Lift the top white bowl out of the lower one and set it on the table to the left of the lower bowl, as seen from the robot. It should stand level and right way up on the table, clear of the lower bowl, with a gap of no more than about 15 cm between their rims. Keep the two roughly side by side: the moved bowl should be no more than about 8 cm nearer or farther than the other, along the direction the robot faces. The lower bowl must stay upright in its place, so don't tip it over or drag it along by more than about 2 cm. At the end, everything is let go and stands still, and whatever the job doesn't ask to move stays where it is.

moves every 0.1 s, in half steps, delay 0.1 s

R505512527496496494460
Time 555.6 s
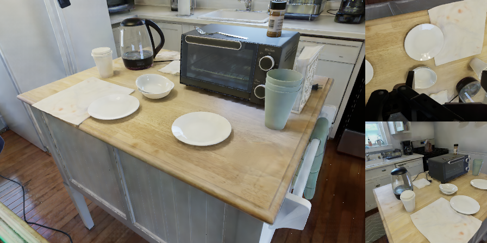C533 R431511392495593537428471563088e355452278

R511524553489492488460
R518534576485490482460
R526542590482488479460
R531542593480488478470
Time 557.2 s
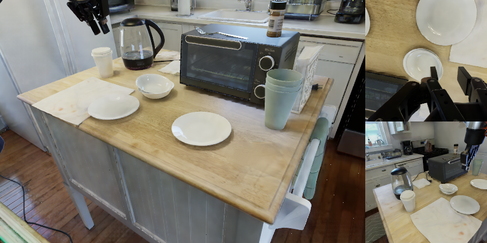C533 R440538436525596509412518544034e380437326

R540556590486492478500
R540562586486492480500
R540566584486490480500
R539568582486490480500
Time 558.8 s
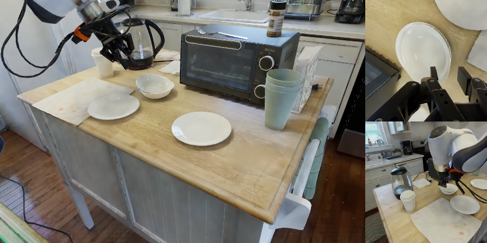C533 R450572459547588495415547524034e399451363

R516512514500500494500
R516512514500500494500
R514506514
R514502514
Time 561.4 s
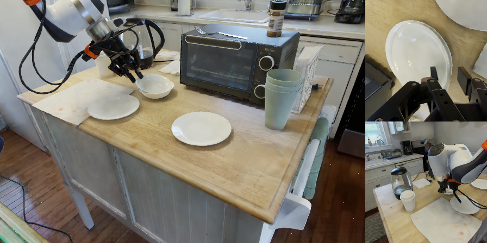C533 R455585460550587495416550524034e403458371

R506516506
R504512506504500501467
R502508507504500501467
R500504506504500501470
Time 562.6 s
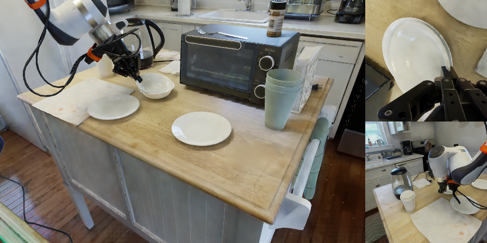C533 R456587461550587496416549524004e404459372

R496502499
hold
hold
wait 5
R496502499
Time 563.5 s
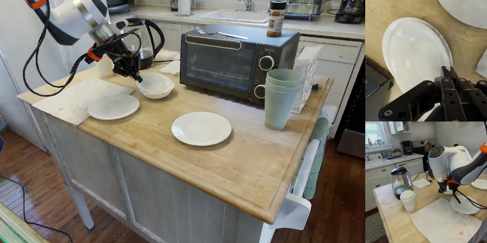C533 R456587461549587496416549524004e404459372

R496488499498500495497
R496476501495500490497
R493462502488500481497
R490450503483500471497
R489440507479500463497
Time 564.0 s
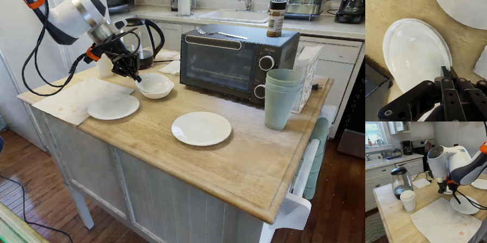C533 R454586461552585493417552521004e402459372

R493436514479502457497
R504446512485504463497
R517460512493504472497
R527470507499504478497
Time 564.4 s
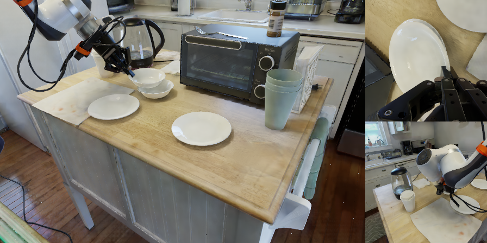C533 R449581462561578486423562514004e398460375

R535474504502506482497
R533474503502506484497
R526474505502506484497
R517478506503504486497
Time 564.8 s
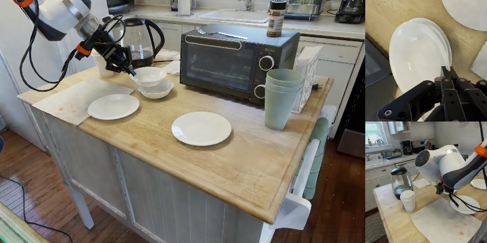C533 R452580462564576485426565515004e397460375

R507486505501502490497
R502492501
hold
hold
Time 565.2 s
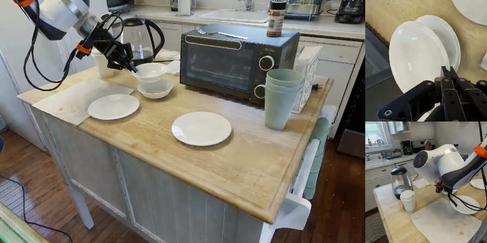C533 R453578463567573485429569516004e396460376

hold
hold
hold
hold
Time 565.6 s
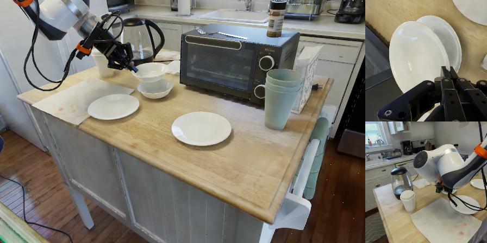C533 R453578463567573485429569516004e396460376

hold
R481504512499484502497
R462504525497468501497
R444508533497454503497
R431508533495448502497
R426506529494444504497
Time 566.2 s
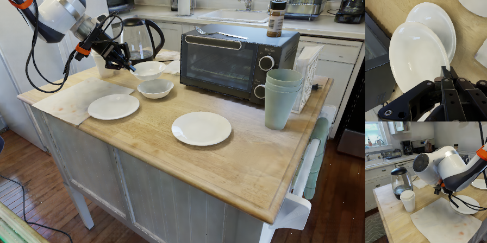C533 R448579469570571496429570504004e395460376

R427500525494444504497
R429498522494442504497
R429498520494442504497
R425508520494452504497
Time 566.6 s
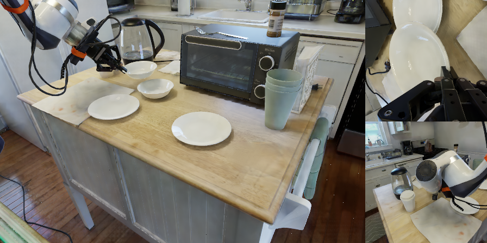C533 R439582475569571514431570483004e393460376

R426516518495464502497
R435516515495474502497
R447526513497484503497
R461534509496490505497
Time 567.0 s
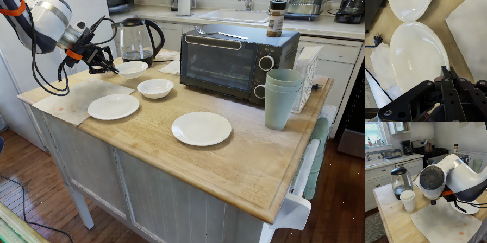C533 R430584479567571522434570473004e391460376

R471538509498494506497
R479536512501496504497
R483530513501496504497
R485526514
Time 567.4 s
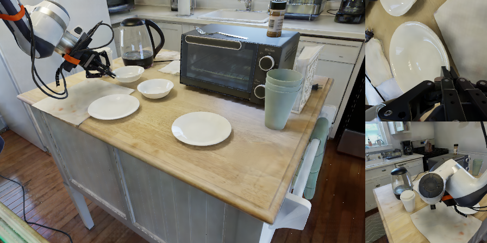C533 R427589478566572522435570470004e391462378

R487524512
R488522511
R488522509504498506497
R488520509504498506497
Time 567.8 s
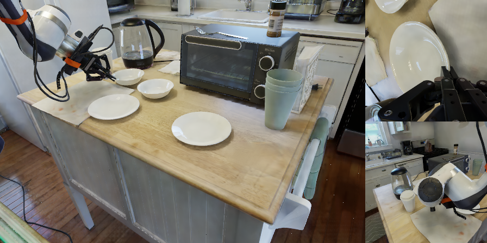C533 R427592479566572522435569469004e391463380

R490516509502498505497
R491510507
R491506507
R491504507
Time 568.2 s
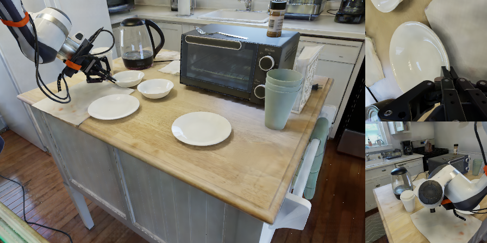C533 R427593479566572522435569469004e391464381

R491504507
R491504507
R492504506
R495504502
R496504501
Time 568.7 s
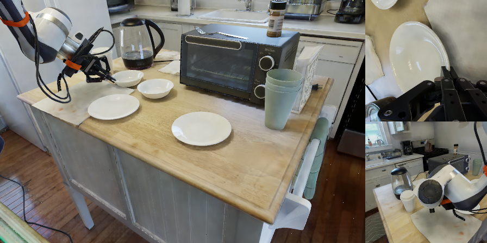C533 R426593480565572523434569469004e391464381

R498504499
R499504497
R499504497
R499504497
R499504497502500501518
R499504497502500501518
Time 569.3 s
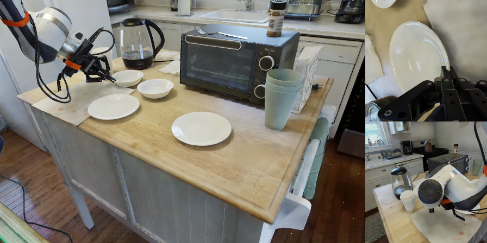C533 R425593480565573524434569470006e391464381

R501504496500500500516
R504500495498502499506
R506496496
R505494498
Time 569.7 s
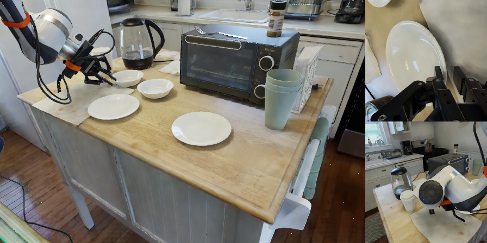C533 R425594480564573524433568470022e391465381

R503494499
R501494498
R501494498
R501494498
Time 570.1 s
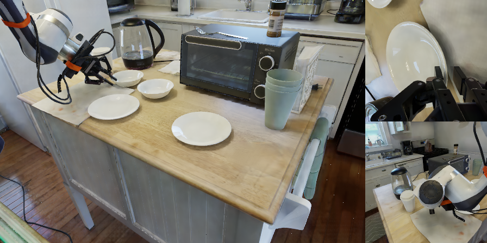C533 R425594480564573524433568470022e391465381

R501494498
R491484495
R482474491
R465454486501500498510
R450440478499500497510
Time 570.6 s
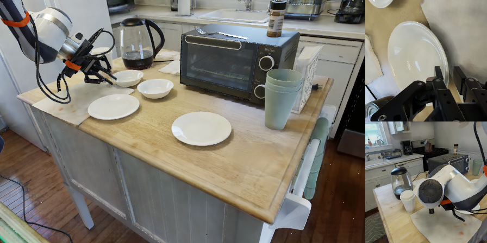C533 R424592481564573524433568471025e391463380

R444410467496500499526
R443386463496498499518
R456366463496498499536
R468358463496498499526
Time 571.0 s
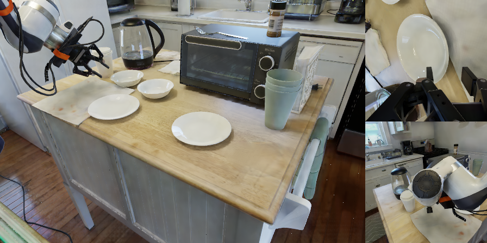C533 R417579480564573525433568472053e388457374

R483400464494498498517
R490444467494498498507
R494484470
R494504475
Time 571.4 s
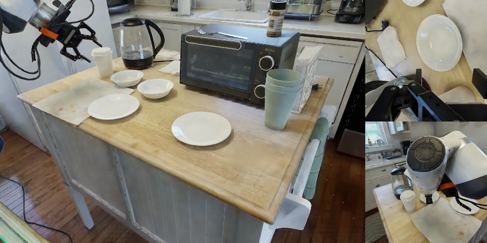C533 R415565478564572525434569472070e385450366

R494508481
R495504483
R496500488
R496496492
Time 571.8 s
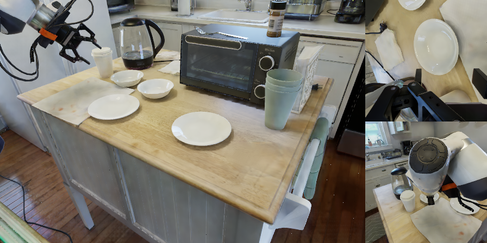C533 R415567476564573524433568470070e385450365

R497494497
R499494497
hold
hold
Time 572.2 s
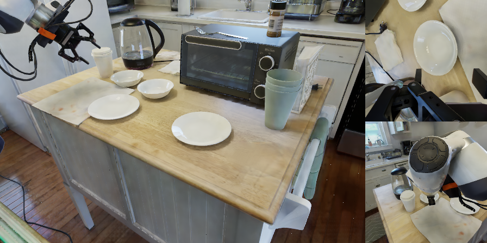C533 R414566476564573523434568470070e385450365

hold
hold
hold
hold
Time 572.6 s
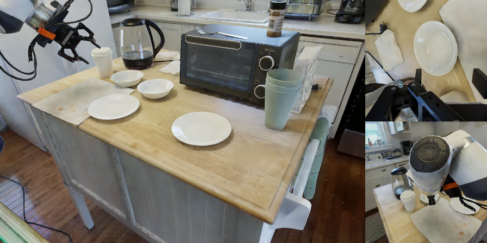C533 R414566476564573523434568470070e385450364

hold
hold
hold
hold
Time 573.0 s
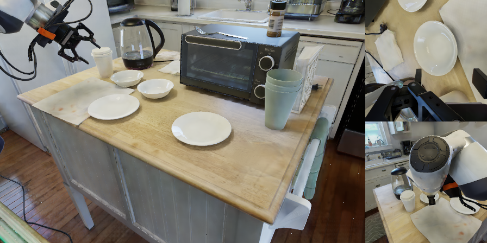C533 R414566476564573523434568470070e385450364

hold
hold
hold
hold
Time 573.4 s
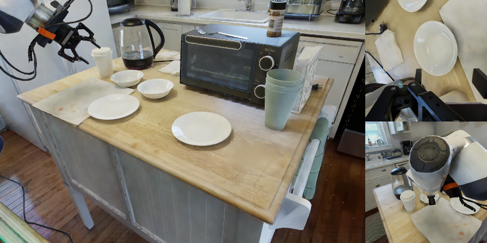C533 R414566476564573523434568470070e385450364

done
